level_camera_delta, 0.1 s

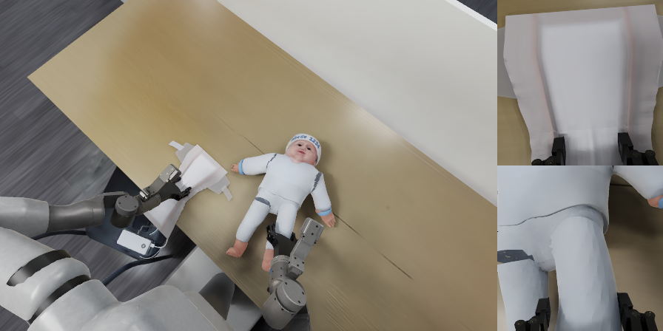R 103 774 24, 12 81 58, 86 20 -46, 59. L -238 918 194, 44 77 47, 73 0 -68, 47. Camera 937, 0 96 28, 100 0 0

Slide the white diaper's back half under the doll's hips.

R500497500500500500460 L510499489500500500484
